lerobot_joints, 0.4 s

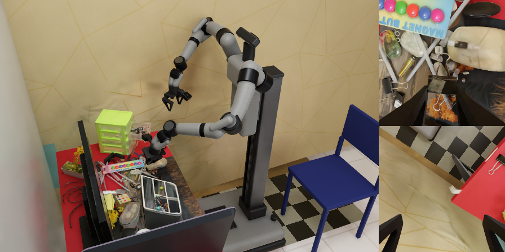R joints -64 86 -81 -131 -19 4 -63, 300 -232 190, -1 1 -100, 82 57 0, 89. L joints -41 29 -52 -86 -4 40 -49, 531 76 87, 19 -29 -94, -97 -19 -13, 31. Camera 845 1494 1289, -29 -77 -56, -94 35 0
{"right_j1.pos": -64.3, "right_j2.pos": 85.6, "right_j3.pos": -80.6, "right_j4.pos": -130.8, "right_j5.pos": -19.3, "right_j6.pos": 3.9, "right_j7.pos": -62.8, "right_grip.pos": 99, "left_j1.pos": -41.4, "left_j2.pos": 29.4, "left_j3.pos": -52.2, "left_j4.pos": -86.3, "left_j5.pos": -3.6, "left_j6.pos": 40.2, "left_j7.pos": -48.8, "left_grip.pos": 34}

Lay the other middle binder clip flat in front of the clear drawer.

{"right_j1.pos": -64.3, "right_j2.pos": 85.6, "right_j3.pos": -80.6, "right_j4.pos": -130.8, "right_j5.pos": -19.3, "right_j6.pos": 3.9, "right_j7.pos": -62.8, "right_grip.pos": 100, "left_j1.pos": -39.6, "left_j2.pos": 29.6, "left_j3.pos": -56.0, "left_j4.pos": -95.9, "left_j5.pos": -1.8, "left_j6.pos": 48.5, "left_j7.pos": -42.1, "left_grip.pos": 26}
